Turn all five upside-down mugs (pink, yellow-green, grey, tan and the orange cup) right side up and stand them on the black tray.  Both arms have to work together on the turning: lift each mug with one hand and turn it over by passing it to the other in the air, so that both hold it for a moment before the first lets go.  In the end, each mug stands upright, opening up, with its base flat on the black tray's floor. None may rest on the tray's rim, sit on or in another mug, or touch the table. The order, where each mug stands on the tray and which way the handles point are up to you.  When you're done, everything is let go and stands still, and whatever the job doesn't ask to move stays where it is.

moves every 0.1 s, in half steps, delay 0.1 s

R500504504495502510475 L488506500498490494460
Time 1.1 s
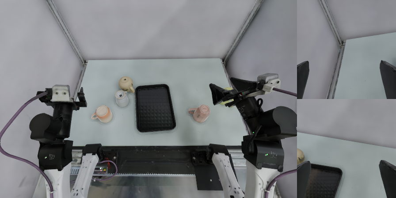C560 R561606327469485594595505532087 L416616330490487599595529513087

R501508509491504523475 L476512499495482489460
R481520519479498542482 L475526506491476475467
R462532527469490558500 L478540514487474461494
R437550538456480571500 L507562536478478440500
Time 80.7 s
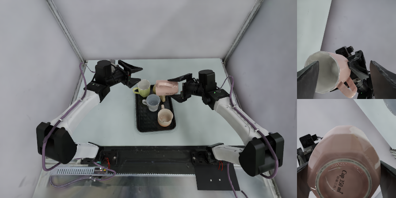C560 R518654357427545551505578438078 L483640368568528568511405527062

R441430500525480524490 L511466455500498478500
R463432498525486520490 L506480472503500491500
R475430497525488517490 L503490486505500497500
R480424499528490518490 L500494493
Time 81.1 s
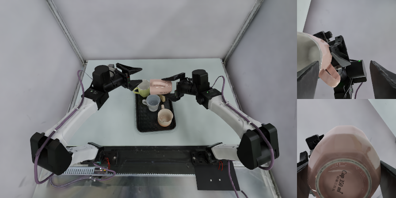C560 R512655357423543548504578437078 L484636363570523568503404529062

R482424497530490517490 L500496493
R482424497530488517490 L502496492
R482424497530488517490 L502496492
R482428497527490516490 L502494492
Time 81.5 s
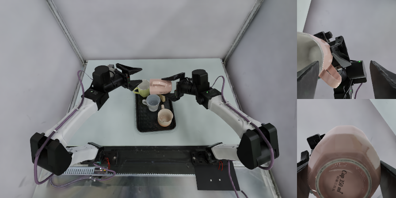C560 R512654357422541547503579438078 L484637363570523568503404529062

R486434500526492514490 L500490496
R489442502522496512490 L501490497
R496452505520498509490 L500494500
R499462506515500505490
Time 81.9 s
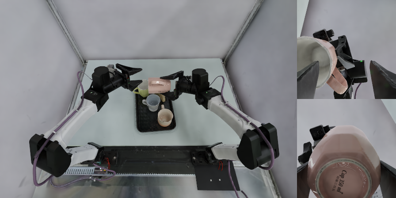C560 R510650357418534547502582443078 L484635362570521568502404527062

R500470504511502502490
R502478503507502503490
R503490501
hold
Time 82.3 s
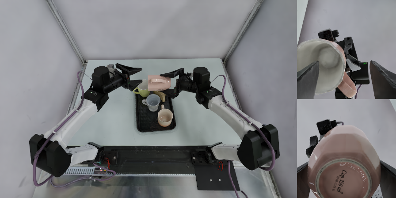C560 R510645357418529548500586448078 L484635362570520569502404527062

R502508503
R502510503
R502510503
R502510503
R501510502
R501510502
R501510502
R501508502
R501508502 L506502506499496498500
R501508502 L512500511499494498500
R501508502 L530498514498494497500
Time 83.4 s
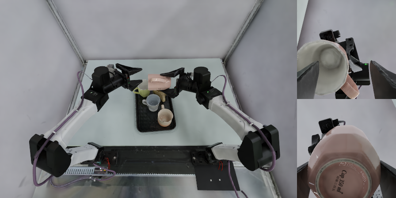C560 R510645357418529549500586448078 L485635362569521569502404527062

R501508502 L547498517498494497500
R501508502 L555496515498496497500
R500508500 L556486514
R500508500 L543474511504498495500
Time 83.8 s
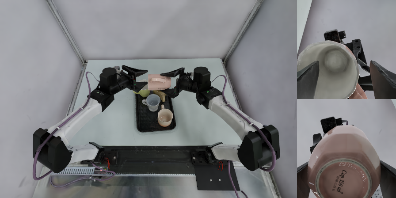C560 R510645357418529549500585448078 L493640362570525567504405531062

R500506500 L531468508506498494500
R500506500 L518470510506498494468
R500506500 L513474509504500495468
R500504500 L510476508503500493477
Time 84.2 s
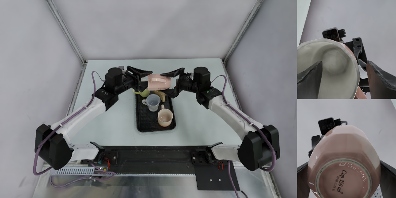C560 R510645357418530549500585448078 L497639362570524567504405530032

L507476507503500493500
L507478507504500495500
L507478507504500495500
L507478507504500495500
L506478506504500495500
L506480506
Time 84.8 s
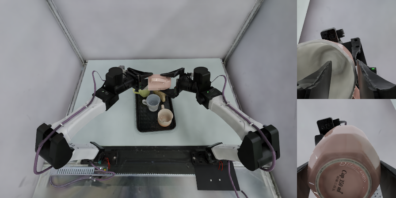C560 R510645357418530549500585448078 L497638362570523567504404529031

L502484503
L501490502
hold
hold
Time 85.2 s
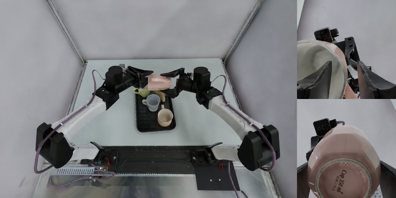C560 R510645357418530549500585448078 L498636363571521568502404528031

hold
hold
L500502500498500501470
L500502500498500501470
L500502500498500501481
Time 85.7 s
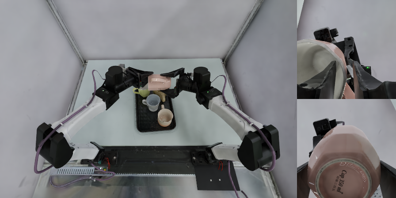C560 R510645357418530549499585447078 L498636363570521568502404528009

L500500500500500500493
L500500500500500500493
L500500500500500500493
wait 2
R500504500501500497514
R502504499501500497509
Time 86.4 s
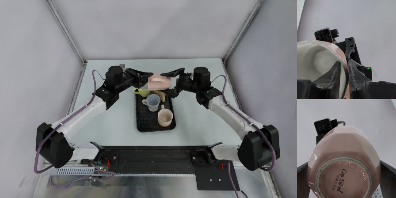C560 R510645357418530549499585447078 L498636363570521568502404528009

R502504499501500497509
L500494500
L499490498
L499490498
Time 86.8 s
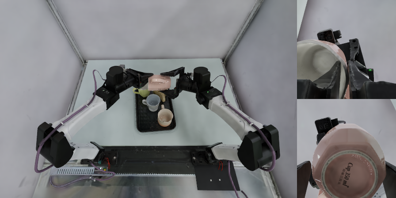C560 R510645357418530549500585448086 L498637363570523568503404529008

L499490498
R510506486496494498500 L499490498
R519510474493488497500 L499490498
R549506461492486498500 L499490498
R577500453492488498500 L499488498
R616492473496506500500 L500502486510508508493
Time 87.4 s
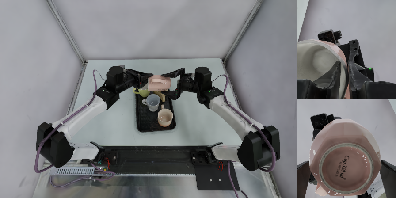C560 R515645355416531545502585447086 L497638363570524568504405530008

R637492490496520500500 L502516470517516520493
R650500522496538500500 L498538444529528538493
R652508547496552500500 L495558422535540554493
R646514553494556502500 L489572402542550568493
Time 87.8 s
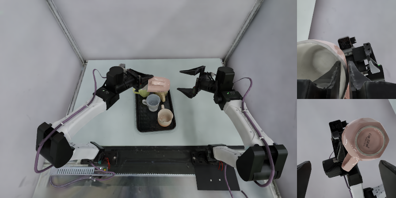C560 R535641358425528559494587451086 L498640361571525566515403521008

R640516555494556502500 L486576397547558577493
R623512551496546500500 L480578403549560580493
R609510547497538502500 L477578413548560581493
R578512536495524503500 L473572422548558581493
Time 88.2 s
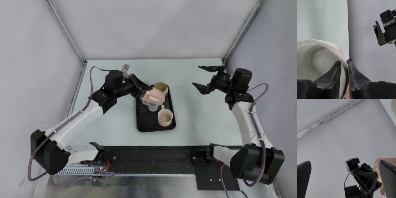C560 R558642366444529578480587454086 L496650347575539554552415489008

R556514531493516504500 L475558428549556580493
R532506520495510503500 L476542437553556578493
R518498512498506501500 L471534445557552577493
R513492509 L470534453557550577493
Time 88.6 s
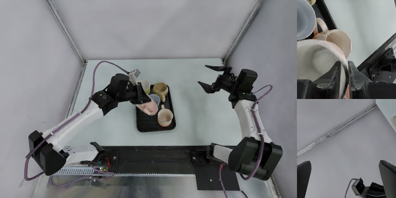C560 R564645369449531580477585453086 L496657338572554544569440460008

R512490507 L467540460557546577493
R512490507 L474544460557544573493
R512490507 L481546463557544570493
R510492508 L491552463546538556493
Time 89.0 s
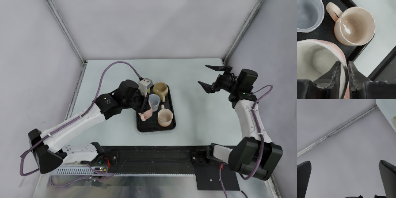C560 R565644369449530581477585453086 L496663328563565542567482428008

R506496506 L494562466536532546493
R502500503 L487572475518518531493
L481578481502508522493
L481554493499502513493
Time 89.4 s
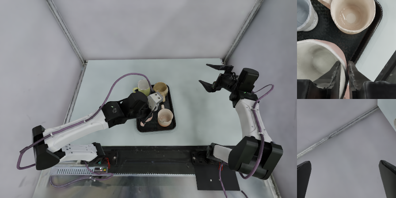C560 R565643370450530581476585454086 L497671321559570539556499417008

L487530501501500509493
L491518504
L491516504
L488516503502500506493
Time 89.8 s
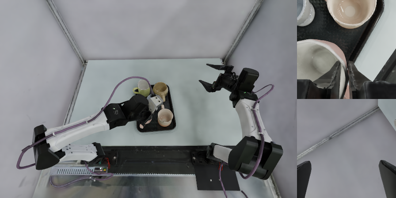C560 R565643370450530581476585454086 L497672320559571539556499417008

L488518503502498506493
L488518503502500506493
L489514502502500506493
L492506503
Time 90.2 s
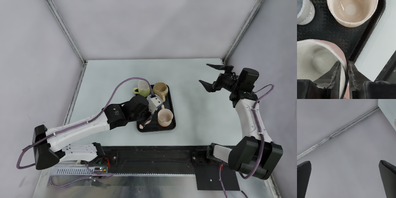C560 R565643370450530581476585454086 L496675320558572539555500417008

L497500502
hold
hold
hold
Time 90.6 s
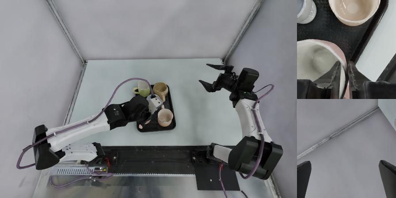C560 R565643370450530581476585454086 L496675321557572540555502417008

hold
L510502508502500496493
L521502515505498492493
L530520521506498491493
L535536525507498493493
L530556521503498498493
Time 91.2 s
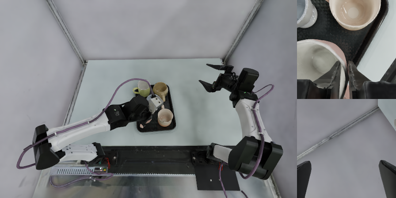C560 R565643370450530581476585453086 L498676322559569542556502417008

L523566514501500502493
L514556507499500503493
L511546502498500501493
L508532502
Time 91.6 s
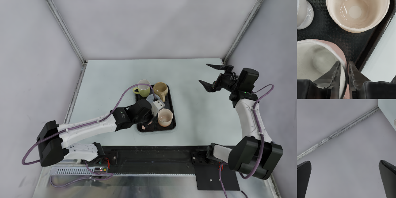C560 R565643370450530581476585453086 L499686323557572541556503417008

L507526500498500501493
L504520500
L504516500
L503514498
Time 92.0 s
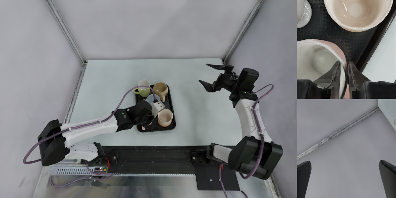C560 R565643370450530581476585453086 L499688323557572541556503417008

L503512498
L504510500
L504508500
L504508500
L504508500
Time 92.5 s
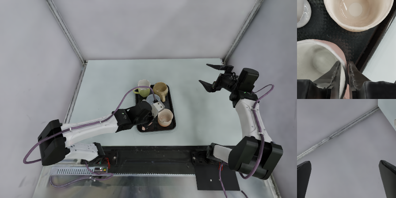C560 R565643370450530581476585453086 L499689323556572541556503417008

L503508501
L500506500
hold
hold
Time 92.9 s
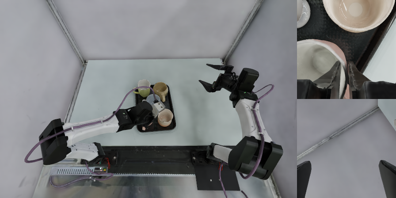C560 R565643370450530581476585453086 L499690323556572541556503417008

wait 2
L500498500500500500516
L500498500500500500516
L500498500500500500515
L497504495
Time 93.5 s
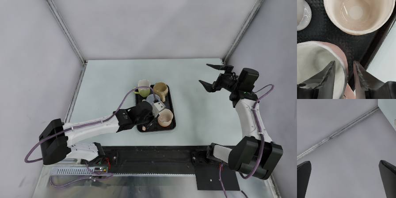C560 R565643370450530581476585453086 L500689324557570542557503418023

L493506493496502505500
L493506493496500505500
L491506494496500505500
L489506490495500508500
L486504490494500509500
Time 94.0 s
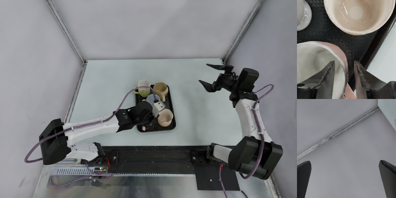C560 R565643370450530581476585453086 L499690324556572541557503418023

L480496487493500512500
L477486486491500513500
L472452482491500515500
L467422478489500516500
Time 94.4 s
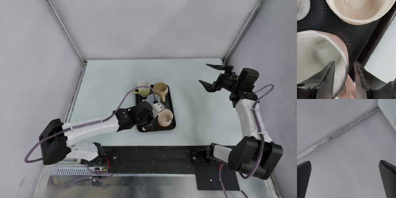C560 R565643370450530581476585453086 L496689322551577538556504417023

L442390461493500512537
L414376444496500505537
L396398434500500500526
L397420433502500496500
